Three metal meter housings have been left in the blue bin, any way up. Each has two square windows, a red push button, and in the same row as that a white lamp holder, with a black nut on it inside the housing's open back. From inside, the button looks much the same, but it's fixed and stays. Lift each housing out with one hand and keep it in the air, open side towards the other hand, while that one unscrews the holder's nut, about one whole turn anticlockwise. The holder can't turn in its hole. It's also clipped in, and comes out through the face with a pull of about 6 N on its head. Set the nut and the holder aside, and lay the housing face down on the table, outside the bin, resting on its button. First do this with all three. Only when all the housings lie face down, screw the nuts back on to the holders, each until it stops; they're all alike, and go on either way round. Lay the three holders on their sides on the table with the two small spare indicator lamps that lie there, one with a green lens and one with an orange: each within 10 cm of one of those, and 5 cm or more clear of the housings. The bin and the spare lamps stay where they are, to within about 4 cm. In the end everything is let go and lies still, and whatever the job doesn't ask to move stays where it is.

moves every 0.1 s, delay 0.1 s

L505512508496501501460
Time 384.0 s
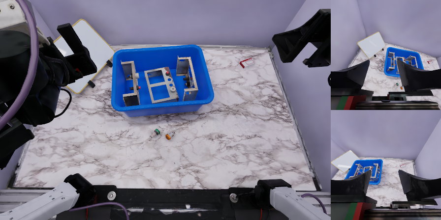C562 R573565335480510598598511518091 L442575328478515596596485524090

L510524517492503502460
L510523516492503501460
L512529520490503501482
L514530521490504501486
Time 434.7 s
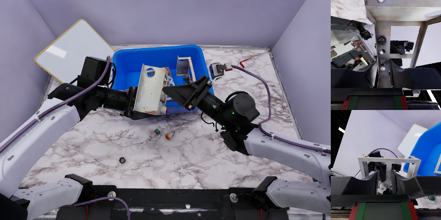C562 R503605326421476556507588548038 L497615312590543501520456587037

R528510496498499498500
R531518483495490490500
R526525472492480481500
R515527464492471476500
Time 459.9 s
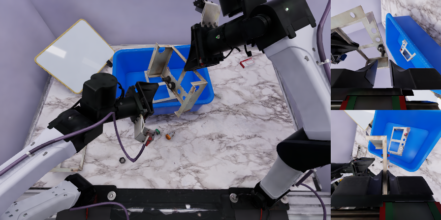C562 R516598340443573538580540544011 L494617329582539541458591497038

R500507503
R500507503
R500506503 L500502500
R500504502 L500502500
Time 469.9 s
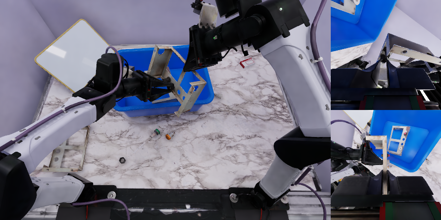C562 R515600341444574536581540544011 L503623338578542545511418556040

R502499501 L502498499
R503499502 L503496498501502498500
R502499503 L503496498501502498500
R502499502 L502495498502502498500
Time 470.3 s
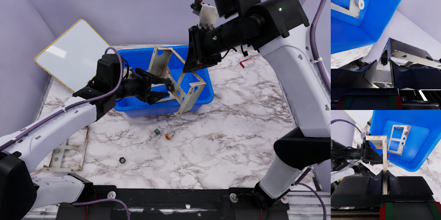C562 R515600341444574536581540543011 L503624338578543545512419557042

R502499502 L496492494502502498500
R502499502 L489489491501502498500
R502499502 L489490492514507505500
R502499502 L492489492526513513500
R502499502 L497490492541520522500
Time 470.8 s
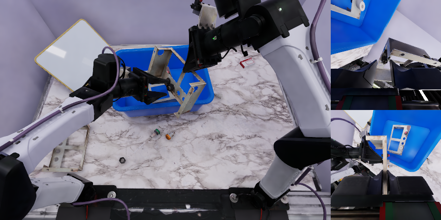C562 R515600341444574536581540543011 L500624338578542546516415551042

R502499502 L500489494550525528500
R502499502 L501483498557527531500
R502499502 L502481500559529532500
R501499501 L502484500559528532500
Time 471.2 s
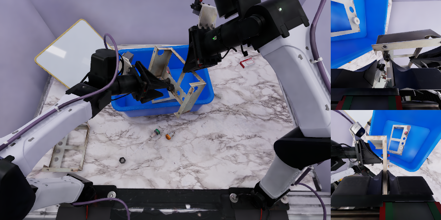C562 R515600341444574536581540543011 L499622338579540547544410502042

L503488498558528533500
L503490498557527533500
L502489498558526533500
L501486499559526533500
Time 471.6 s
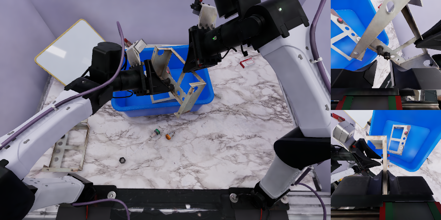C562 R515600341444574536581540543011 L500622337580540544559439447042

L501483499560525532500
L501479499561526532500
L501477500561526531500
L500479499561525531500
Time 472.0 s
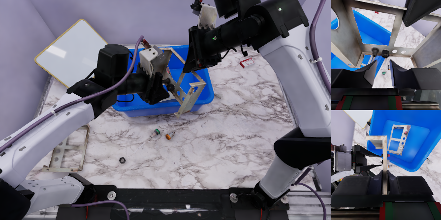C562 R515600341444574536581540543011 L502622335581539543549493413042

L499482499560525531500
L499487497558524531500
L498493497556523530500
L499495498549520527500
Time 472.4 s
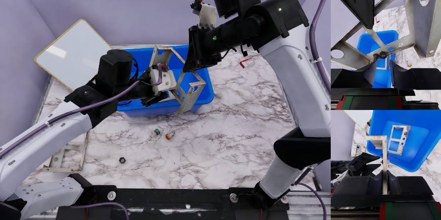C562 R515600341444574536581540543011 L502620333582539542520550415042

L499493499544517522500
L500489500535514516500
L500487500529511512500
L503486501520507507500
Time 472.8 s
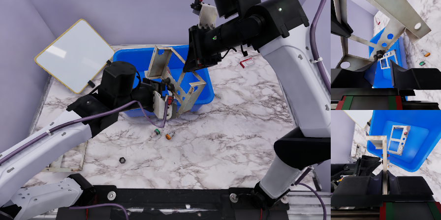C562 R515600341444574537581540544011 L502622333582541541495576436042

L505488501514504503500
L507490501509502500500
L509493503506500499500
L511496504504500499500
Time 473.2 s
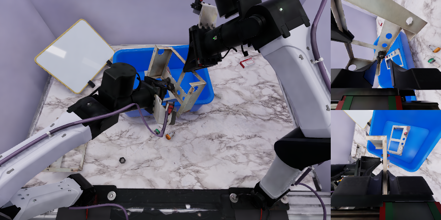C562 R515600341444574537581540544011 L503621334582539542490582444042

L512499505
L512500505
L511497505
L509493504502499498500
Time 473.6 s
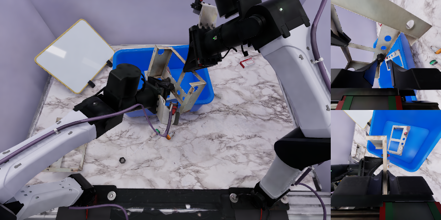C562 R515600341444574537581540544011 L505623335582540541488582444042

L506491503503499497500
L505489502503499497500
L505489501503499497500
L504490500502499498500
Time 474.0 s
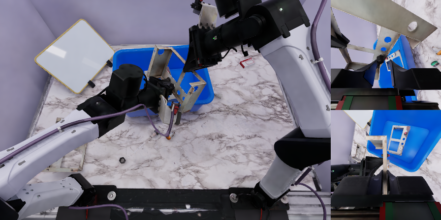C562 R515600341444574537581540544011 L506623335582539542489582444042

L504491500
L503492500
L502492501
L501492501
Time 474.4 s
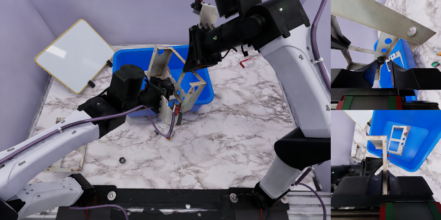C562 R515600341444574537581540544011 L506623335582539543489583445042

L501493501
L501494501
L501493501
L501494500
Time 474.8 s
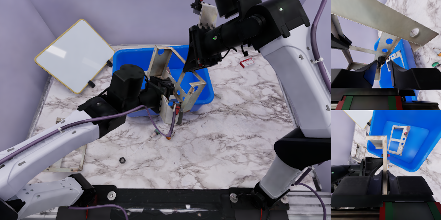C562 R515600341444574537581540544011 L507622335582538543490583445042

L501496500
hold
hold
hold
L499499498500501500460
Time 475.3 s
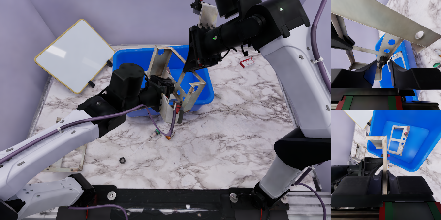C562 R515600341444574537581540544011 L507621335582537543491583446042

L498499497500501499460
L498499497500501499471
L498499497500501499480
L498499497500501499480
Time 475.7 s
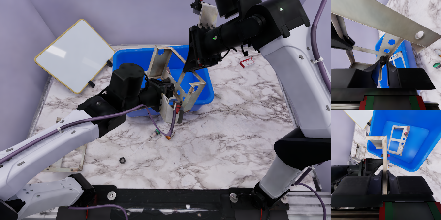C562 R515600341444574537581540544011 L507621335582537543491583445020

L498499497500501499480
L498499497490496493490
L499499497480492487490
L500499497466486480490
R500501502 L501498498456482474490
R501501503 L501498500451480472490
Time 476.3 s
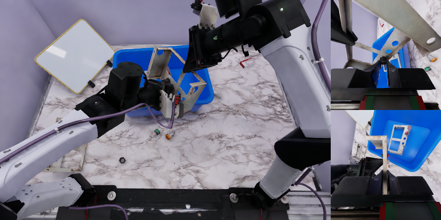C562 R515600340442574535580541544011 L506620335582536544509569428020

R501501503 L502498501449479471490
R502501503 L502498502449479471490
R502502502 L502499501449479470490
R502502502 L502499501450479470490
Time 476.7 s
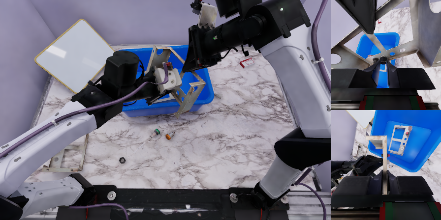C562 R515599340442573536579541545011 L505619336581536546539524411020

R502502501 L502499501450479470490
R502502501 L502499502449479470490
R502502502 L502499502449480470490
R502502502 L501500502449480470490
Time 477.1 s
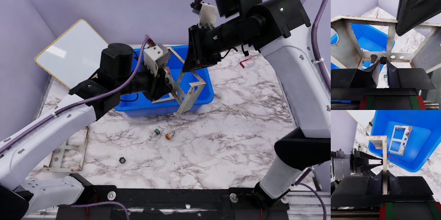C562 R515599340442573536579541545011 L504619337580536547558472423020

R502502501 L501500502449479470490
R502502501 L501500502449479470490
R501502501 L500501503450479470490
R502502500 L500502502450480470490
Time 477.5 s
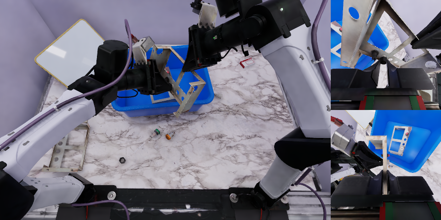C562 R515599341442573537580541545011 L503620338579539548559429462020

R502502499 L501503500450480469490
R502503499 L501503500451480469490
R501502499 L501504500451479469490
R501502499 L500504500452480469490
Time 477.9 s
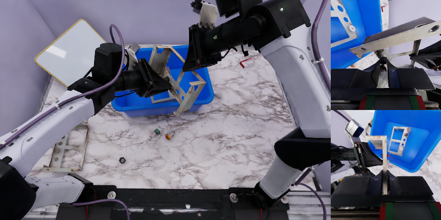C562 R516600341444574538581539544011 L502621338578541547540409512020

R499501498 L499505499454481470490
R494498496499497504490 L498506499459483475490
R492497496499497505490 L497506499465484479490
R493497496499497505490 L497504500473487484490
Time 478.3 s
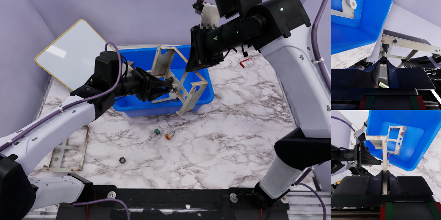C562 R517601342447576539583536542011 L503622337580541544513416553020

R493495497500497505490 L497505500478490488490
R494494498500498504490 L496503499486493492490
R495494498500498503490 L495502499493496495490
R498496498 L492501496497498498490
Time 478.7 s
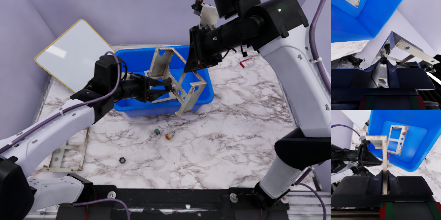C562 R516601342445575537582539543011 L502622337580541543501427568020

R499496499 L491501496
R500496499 L492502497
R501498499 L495504497
R502499499 L497505497
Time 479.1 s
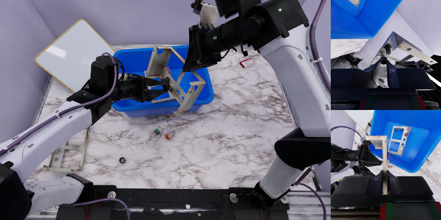C562 R515600342442573537580541544011 L501620336580540545499426568020

R503500499 L497506497
R503500499 L497507498
R502501500 L497508499
R502502501 L497509499
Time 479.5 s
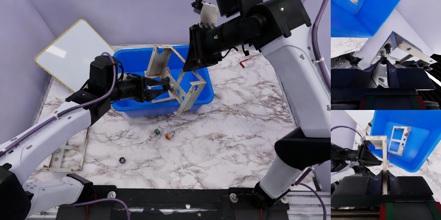C562 R516599341443573536580541544011 L501620336581540544499426568020

R501502502 L498508500
R500501503 L499506500
R499501503 L500503500
R499501502
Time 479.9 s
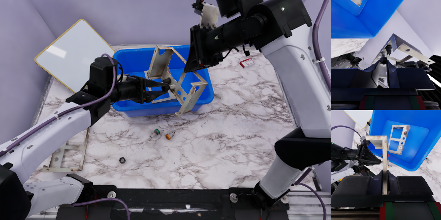C562 R516600341444574536581540543011 L500621336580541544499427569020

R498500502
R498500502
R498500502
R498501502
R498501502
R498501502
R498501502 L494498497
R499501501 L488495493501500501490
L469497479508505509490
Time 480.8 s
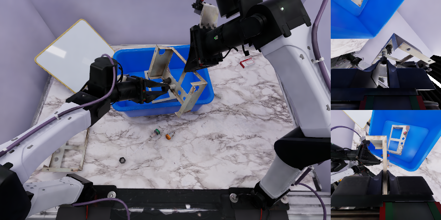C562 R516600341444575536581540543011 L499621336580541544499427568020

L455501464513511518490
L449518455512512529490
L451537452508512537490
L456551452502513541490
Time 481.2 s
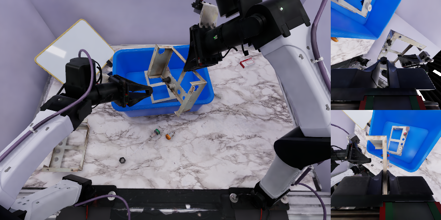C562 R516600342444574537581540543011 L484621328574547548516419556020

L455556456500512544490
R498491491501508496490 L451554459499514545490
R497481485502516492490 L450550460499516545490
R492484472506527487490 L449546462497520544490
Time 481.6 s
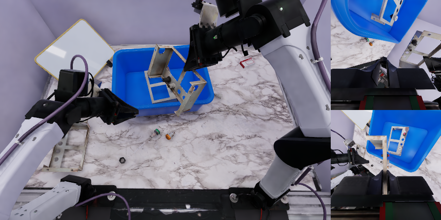C562 R515598341447574541583537541011 L471637318556572541552431550020

R490495463507536484490 L448544463495523543490
R492522454508538484490 L449542463492526542490
R495533452513538487490 L449542462489528540490
R501525462518534493490 L450541461486530538490
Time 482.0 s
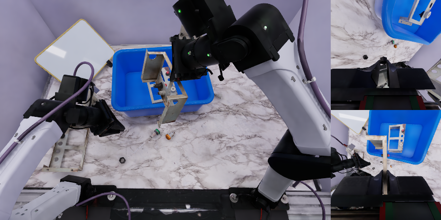C562 R505603324469579553595521524011 L458650309533590530583457537020

R499504476525529501490 L450541460483532535490
R497488493525525507490 L454543459480531532490
R501486501522522507490 L456545457478529529490
R506487507516517504490 L466542464482523522490
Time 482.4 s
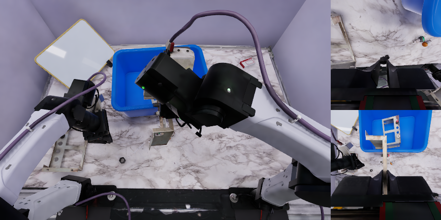C562 R500606313480570568598517512011 L446663302511599513598487516020

R511490509512514502490 L475537473487517516490
R513491509509510500490 L484529484492511510490
R514493508508508499490 L491524492496507507490
R513494506507506498490 L494518496497504505490
